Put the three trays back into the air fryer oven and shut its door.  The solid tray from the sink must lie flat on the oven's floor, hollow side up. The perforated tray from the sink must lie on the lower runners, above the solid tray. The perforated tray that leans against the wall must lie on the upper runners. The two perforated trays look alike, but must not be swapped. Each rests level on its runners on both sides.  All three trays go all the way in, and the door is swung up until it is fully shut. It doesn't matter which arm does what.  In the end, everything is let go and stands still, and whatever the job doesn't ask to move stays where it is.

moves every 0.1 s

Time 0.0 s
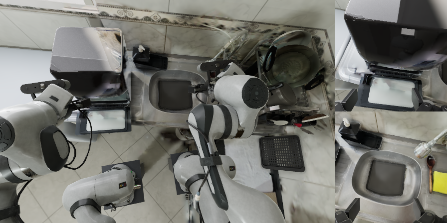C574 R553661329494588547599498516090e560615179 L421660306493588548598498520089e462617161

R499510502498505501494 L512509502501497496495
R498520503496511502494 L524518505502494493495
R497534506493519503487 L543531509503490487488
R496545510491525503492 L557539512505487484493
R496553513490529504484 L567546513505485481485
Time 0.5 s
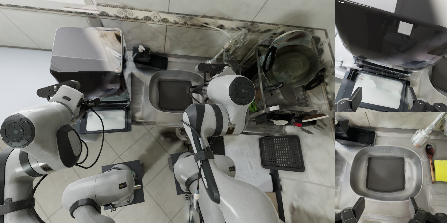C574 R552670329500591542600501499077e557611182 L432670309499588548594485529077e462617161

R495557514489531505491 L570549513505483479493
R495558515489532506483 L571550512504483477484
R494558516489532507491 L570550512503483477493
R493558517489532507482 L568550514501483477484
R493558517489533507490 L564553517498481478492e562482536
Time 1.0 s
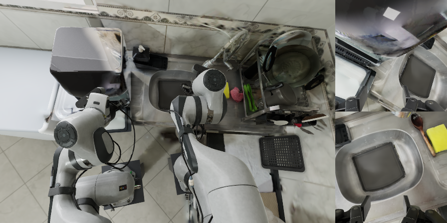C574 R551692332508596527592503460055e548599198 L460687312517584551579458545058e464615163

R492558518488533507482 L562559521496480477484e541462553
R491557520488533507491 L565566523493480476492e512442573
R489557522488532508483 L568571522490481475491e488427596
R488558524489532508491 L571570521487484475500
R487559523489533509492 L572566524485486476500
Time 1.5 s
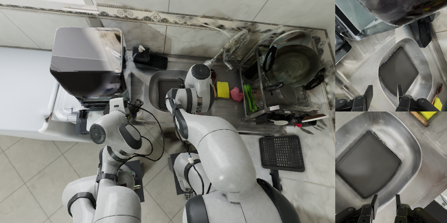C574 R550712334510599511571500430033e544590222 L481705318528580553553441562045e472604179

R487561521488533509500 L570565528484487476500
R487562518488533509500 L565567533483487477500
R488563516488533508500 L560568538482486477500
R488565512489532507500 L549567543483487480500
R490567509489532506500 L541565547483488481500
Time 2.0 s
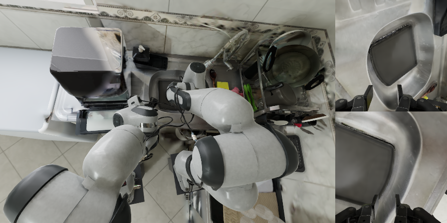C574 R546734337501600493537493407032e550589253 L505727325544578544525443578044e465589228

R491569504489530505500 L530557542486491486500
R493570500490528505500 L522549535490494491500
R496561500492521504500 L512533524494496496500
R498553500495515502500 L507517513497498499500
R499533504497509501500 L505504506
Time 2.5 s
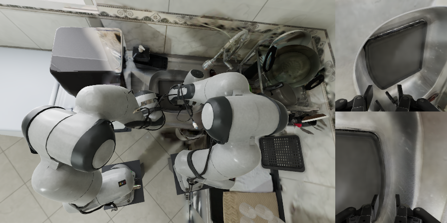C574 R543758334491598482507482402032e559598278 L513744336552577537511452587044e452600265

R499517506499505500500 L502497502
R499504508 L501495501
R500498508 L499495500
R500497506 L499495501
R500497504 L498496502
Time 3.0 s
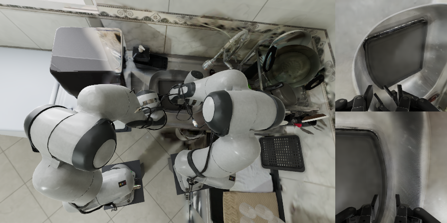C574 R543763335489598481503481402032e561601283 L515744336552578536511452587044e452600265

R500498503 L497497502
R501498502 L497498501
R501499501 L498500500
R502499500 L499501498
R502499500 L500502498
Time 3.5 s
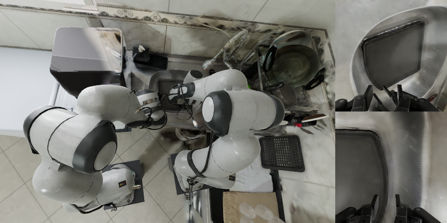C574 R543763336490598481502481402032e561601283 L514743337551578537511451586044e453600264

L500502497
L500502497
L500502498
hold
hold
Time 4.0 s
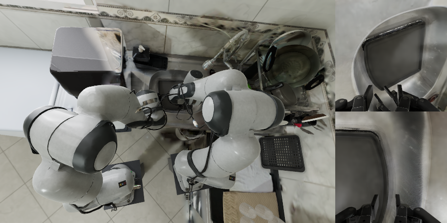C574 R543763336490598481502481402032e561601283 L514743337551578537511451587044e453600264

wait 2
R499512500501498499500
R499526500501496499500
R497538498500495499500
R494549494499496500500
R493550493
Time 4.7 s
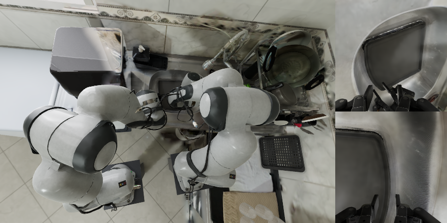C574 R543769335494598483507484402032e560604287 L514743337551578537511451587044e453600264

R493546495
R494540497
R495535498
R496526499
R497519500
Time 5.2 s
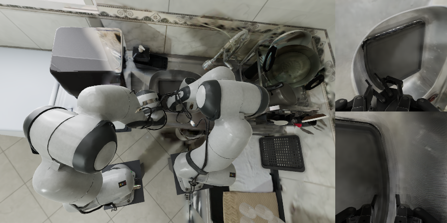C574 R542779334493598482508483402032e560611295 L514743337551578537511451587044e453600264

R497513500
R498511500
R498510500
R498510499
R498510499
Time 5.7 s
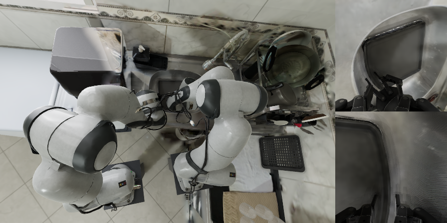C574 R542780334493598482508483402032e560612297 L514743337551578537511451587044e453600264

R498508499
R499506500
R500503500
R500503500
R500503500
R500503500
R500503500
R500503500
R500503500
R500503500
R500503500
R500503500
R500503500500500501468
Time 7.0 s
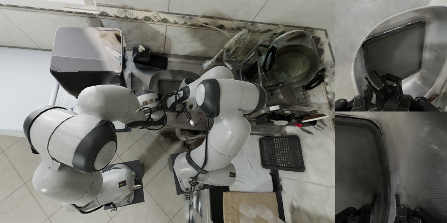C574 R542781334493598482508482402032e560613297 L514743336551578537511451587044e453600264

R500503500500500501468
R500503499500500501468
R500502498499500501484
R500500498500500501488
R500500498500500501488
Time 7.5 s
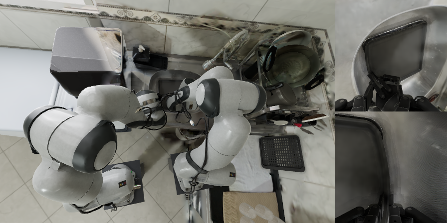C574 R542781334493598482508483402012e560614298 L514743336551578537511451587044e453600264

R500500498500500501488
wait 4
R500496499501501501490
R500492500503501501490
R500488501505502501490
R500484502506502501490
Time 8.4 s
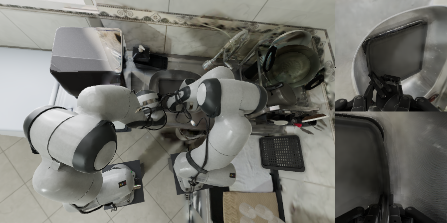C574 R541781335491598484507485401012e561614298 L514743336551578537511451587044e453600264

R501482501507502500490
R501479501507502500490
R502476501508502499490
R503474500508502499490
R504471499508503499490
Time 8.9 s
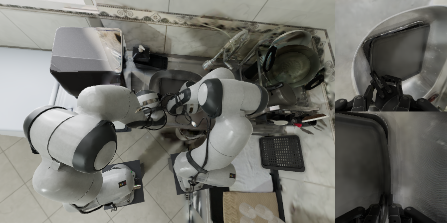C574 R541781336490599492505493400010e562613297 L514743337551578537511451587044e453600264

R504469499509503499490
R504467500510503499491
R503466500510503499491
R503465501511503498491
R502464500511503498491
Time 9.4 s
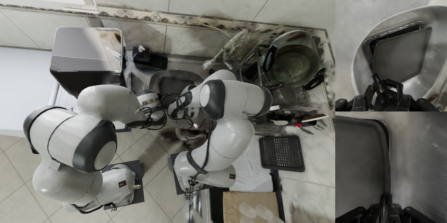C574 R541778337489599502503503400009e563611295 L514743337551578537511451587044e453600264

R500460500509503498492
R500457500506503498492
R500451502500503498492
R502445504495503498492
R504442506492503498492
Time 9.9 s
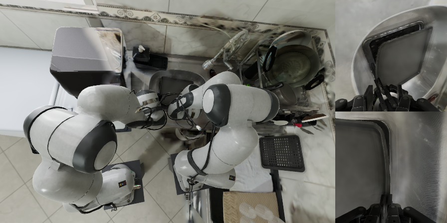C574 R540770337488599503501503400008e563606289 L514743337551578537511451587044e453600264

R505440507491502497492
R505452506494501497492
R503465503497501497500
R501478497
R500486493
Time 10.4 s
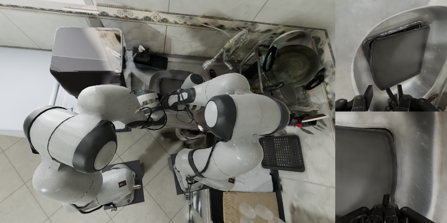C574 R541759341490599497500497400000e562599279 L514743337551578537511451587044e453600264

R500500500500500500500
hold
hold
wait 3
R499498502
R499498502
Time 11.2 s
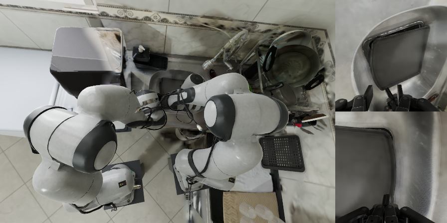C574 R541760340490599497500497400000e561599280 L514743337551578537511451587044e453600264

R500498502
R501498501
R501498501
R501498501
hold
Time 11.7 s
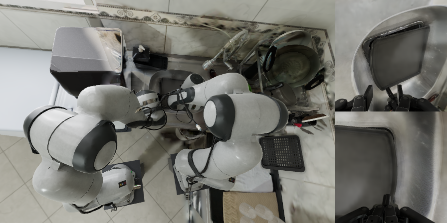C574 R541760341490599497500497400000e561599280 L514743337551578537511451587044e453600264

hold
hold
hold
R500506497497500497532
R499512495494501495532
R498522492491501493532
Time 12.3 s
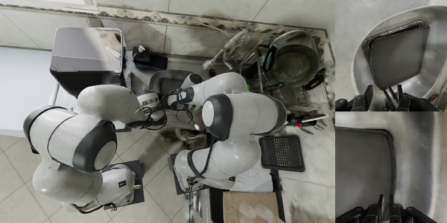C574 R542760341491600496500496400013e560599280 L514743337551578537511451587044e453600264

R496529492489501492519
R496537492490501493507
R497543493491501494500
R500544494493501495500
R502542495494501496500
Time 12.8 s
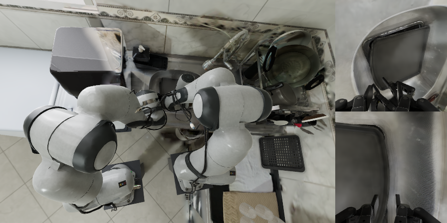C574 R540770337498599486498486401033e555605288 L514743337551578537511451587044e453600264

R502537497497501497500
R502532498
R502529498
R501527497
R501521498
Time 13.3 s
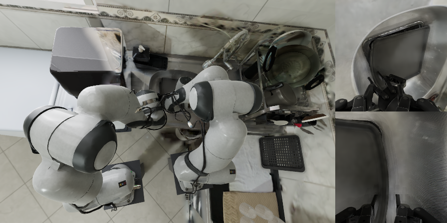C574 R540778336499599485498485401033e554611295 L514743337551578537511451587044e453600264

R500516499
R500512500
R500510500
R500509499
R500509498
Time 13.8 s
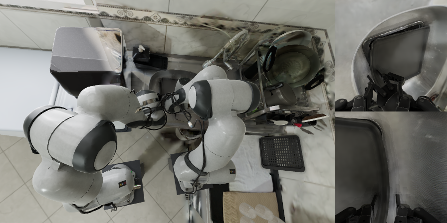C574 R540780336500599485497485401033e554612297 L514743337551578537511451587044e453600264

R500507499499500499468
R500505500499500500468
R500502500500500500468
R500500498499500500484
R500500498499500500489
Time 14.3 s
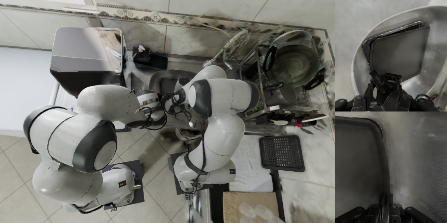C574 R540781336500599485497485401012e554613298 L514743337551578537511451587044e453600264

R500500498499500500489
R500500498499500500489
R500500498
R500500498
R500500498
R500500498
R500500498
R500500498
R500500498
R500500498
R500500498
R500500498
R500500498
R500500498
R500500498
R500500498
R500500498
R500500498
R500500498
R500496497501500500490
R500493497503500500490
R500489496504500500490
R500485496505500500490
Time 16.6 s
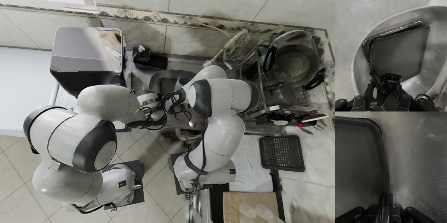C574 R541781336500599484497484401012e554613298 L514743337551578537511451587044e453600264

R500482496507500500490
R500478496508500500490
R500476498510500500490
R501473500510500499490
R501472502511500499490
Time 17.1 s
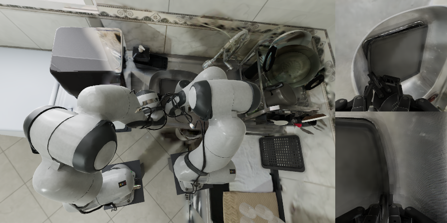C574 R540780334499599488497488401011e554611296 L514743337551578537511451587044e453600264

R501471502511499499490
R501471502511499499490
R501471502512500499490
R501471502512500499491
R501471502512500499491
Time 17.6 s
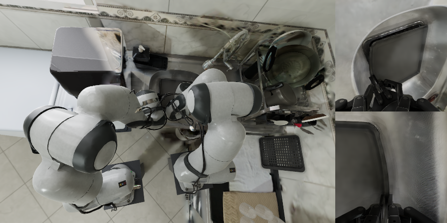C574 R540776334500600496497496400009e552608293 L514743337551578537511451587044e453600264

R501471502511500499491
R500470502511500499491
R500473503510500499492
R499476503509500500492
R498478504507500500492
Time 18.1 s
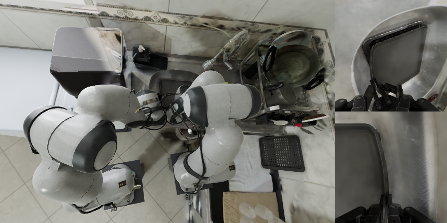C574 R541773334501600501497501400009e549606290 L514743337551578537511451587044e453600264

R498479504506499500492
R499480504506499500492
R499480505506499500492
R498481505506500501492
R498484505505500501492
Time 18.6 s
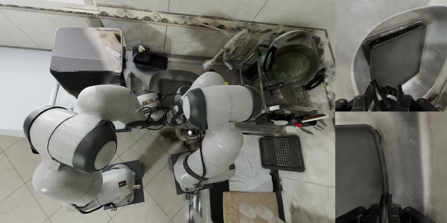C574 R541771334501600504498504400008e549604288 L514743337551578537511451587044e453600264

R499488506503500501492
R500493505
R500498505
R501502503
R501504502
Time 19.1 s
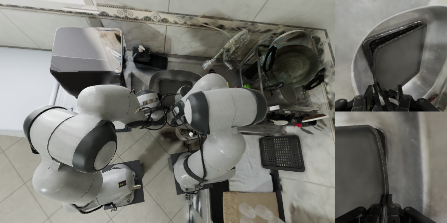C574 R540767335501600507498507400008e549602284 L514743337551578537511451587044e453600264

R501504502
R501504502
R501504502
R500504502
R500504502
R499504501
R499504501
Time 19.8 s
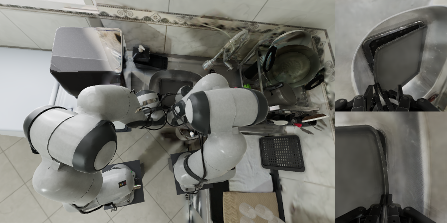C574 R541767335501600507497507400008e550602284 L514743337551578537511451587044e453600264

R499504501
R499504501
R499504500
R499503500
R500502499
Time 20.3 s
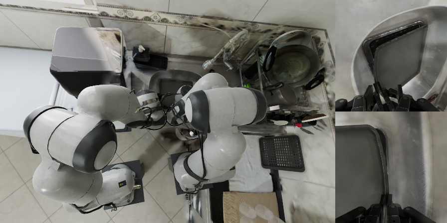C574 R540768335501600506497506400008e549603285 L514743337551578537511451587044e453600264

hold
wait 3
R500494500499500500492
R500488500498501500492
R500482500496501500492
R501477501496502500492
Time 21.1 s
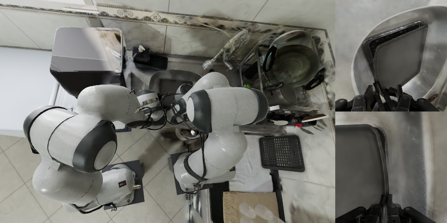C574 R540768335500600504497504400008e551603285 L514743337551578537511451587044e453600264

R502473501496502500492
R503472501496502500492
R502472502496502500492
R502472502496502500492
R501473503496503500492
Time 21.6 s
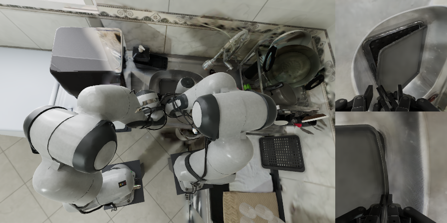C574 R540763336501600495496495400008e554600281 L514743337551578537511451587044e453600264

R501473503496503500492
R501477502498502500492
R501481501
R500485500
R500487499
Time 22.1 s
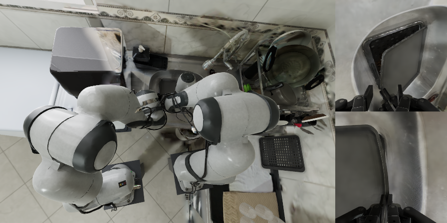C574 R541760337501600492496492400008e554598278 L514743337551578537511451587044e453600264

R500487499
R500488499
R501490498
R501494497
R501498496
